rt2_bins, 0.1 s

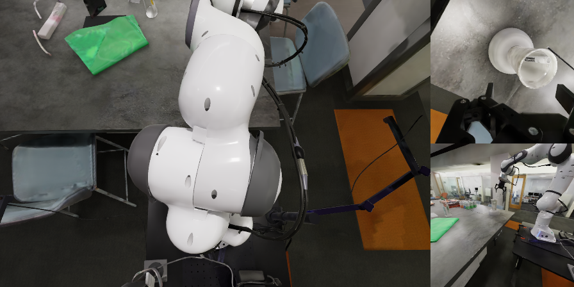R 552 -125 298, 19 11 -98, 83 51 22, 88. Camera -14 -14 903, 31 -2 -95, -6 -100 0

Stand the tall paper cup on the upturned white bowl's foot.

0 128 128 128 128 128 128 0
